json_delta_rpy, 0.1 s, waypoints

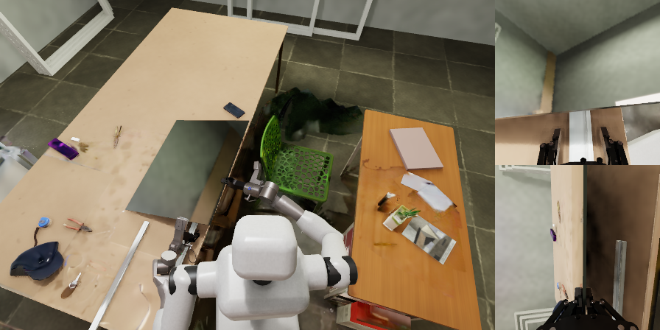R 498 134 145, 47 82 -33, -11 -31 -94, 5. L 300 302 18, 72 -25 -64, -32 -95 0, 55. Camera -151 45 1288, 54 -3 -84, -6 -100 -1

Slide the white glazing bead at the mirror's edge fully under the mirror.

{"right": {"position": {"x": -0.1, "y": -0.2, "z": 0.3}, "rotation": {"roll": 0.1, "pitch": -0.1, "yaw": 0.0}, "grip": 0.00}, "left": {"position": {"x": -4.3, "y": 1.7, "z": 1.1}, "rotation": {"roll": 0.0, "pitch": 0.0, "yaw": -0.7}, "grip": 0.94}}
